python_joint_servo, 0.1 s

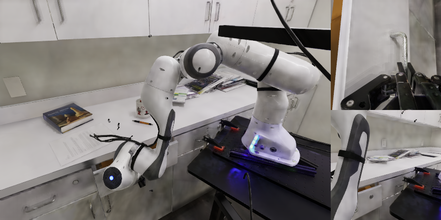R joints 38 70 17 -87 -65 111 37, 427 332 -130, 31 -65 -69, -75 28 -60, 9. Camera -49 747 555, 55 -69 -47, -78 -62 0
arm.servo_j([0.669, 1.230, 0.294, -1.520, -1.127, 1.930, 0.639])
arm.gripper.move(0.009)

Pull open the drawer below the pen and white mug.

arm.servo_j([0.715, 1.223, 0.327, -1.560, -1.100, 1.908, 0.701])
arm.gripper.move(0.000)
